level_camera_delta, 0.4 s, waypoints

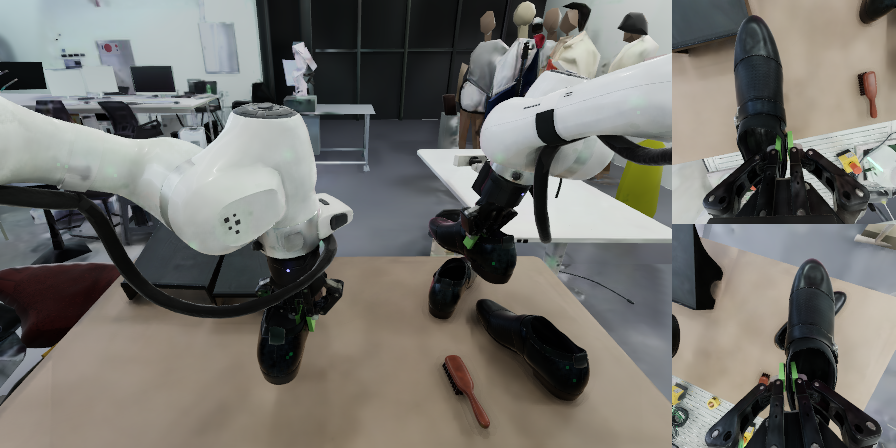R 283 383 672, -22 96 19, 91 13 39, 7. L -51 408 461, 7 99 16, 99 -5 -12, 6. Camera 591, 0 45 89, 100 1 0

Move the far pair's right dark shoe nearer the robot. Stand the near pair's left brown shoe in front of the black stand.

R382508476500520500494 L422559488500487499494
